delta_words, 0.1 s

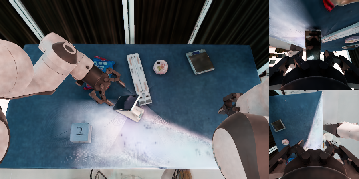R 250 531 104, 0 100 -1, -7 -1 -100, 85. L -64 732 278, 72 57 -40, 48 1 88, 85. Camera 843, 1 92 38, 100 -1 0

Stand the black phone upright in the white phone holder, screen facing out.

L left 17 up 31 away 4 tipaway 0 open 1
